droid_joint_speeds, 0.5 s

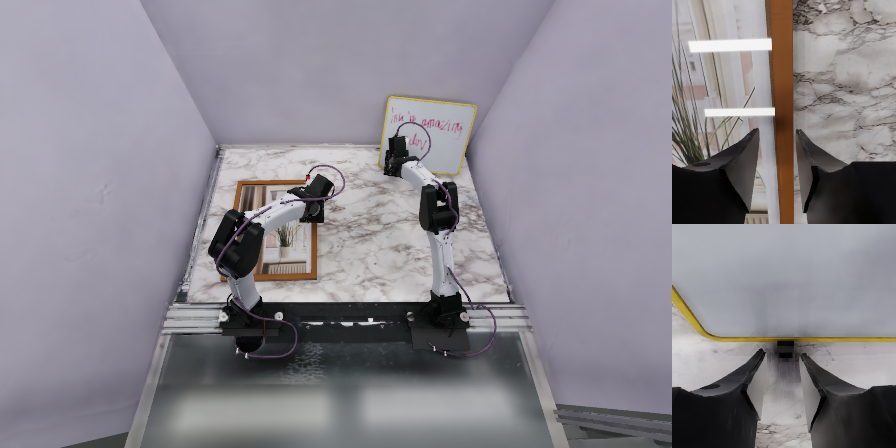R joints 12 141 115 -20 13 13, 606 -211 29, 70 -8 -71, -12 -99 -1, 33. L joints -34 102 71 -34 -17 -31, 344 115 67, 50 2 -86, 1 -100 -2, 34. Camera -187 38 959, 49 -1 -87, 0 -100 1

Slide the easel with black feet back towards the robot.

[0.00, 0.00, -0.01, 0.01, 0.00, 0.00, 0.64, 0.04, -0.35, 0.00, -0.17, 0.04, 0.20, 0.53]
